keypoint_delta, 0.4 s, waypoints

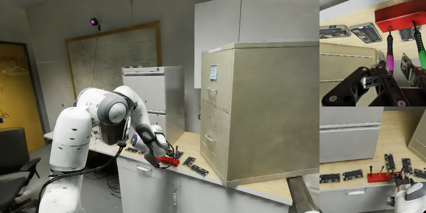R 66 574 1002, 63 56 54, -60 -8 79, 33. Camera 669, -1 23 97, 100 4 0

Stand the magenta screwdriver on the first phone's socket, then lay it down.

R520522520503500497497500503
